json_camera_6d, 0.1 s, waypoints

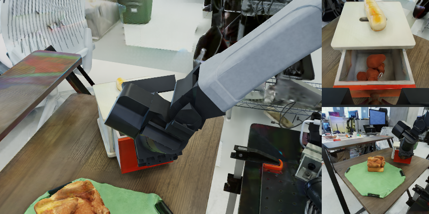R -21 102 674, -23 10 97, 96 -16 24, 22. Camera 531, 0 -82 -57
{"arm": {"position": [-0.021, 0.102, 0.674], "rotation": [-0.183, -0.982, 0.054, 0.956, -0.165, 0.243], "gripper": 0.022}}

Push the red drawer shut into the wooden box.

{"arm": {"position": [-0.043, 0.075, 0.718], "rotation": [-0.207, -0.977, 0.050, 0.945, -0.187, 0.267], "gripper": 0.019}}
